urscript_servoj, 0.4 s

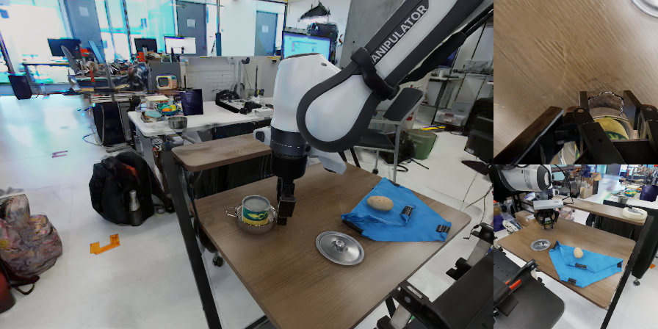R joints -8 55 21 -98 -33 148 -24, 629 134 30, 0 0 -100, -84 54 0, 36. Camera 257 440 382, 79 -44 -43, -47 -88 4
servoj([-0.1465, 0.9574, 0.3580, -1.7084, -0.5678, 2.5855, -0.4232])
rq_move(145)

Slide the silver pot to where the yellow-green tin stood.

servoj([-0.1536, 0.9538, 0.3623, -1.7161, -0.5612, 2.5811, -0.4327])
rq_move(23)
